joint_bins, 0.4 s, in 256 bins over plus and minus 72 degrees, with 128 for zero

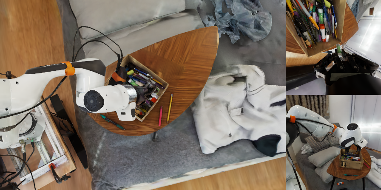R joints -12 -10 -8 -133 22 160 35, 590 -211 181, 61 -8 -79, 77 32 56, 19. Camera 455 -373 1290, 8 16 -98, 88 -48 0

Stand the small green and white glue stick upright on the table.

126 164 134 174 87 100 149 0
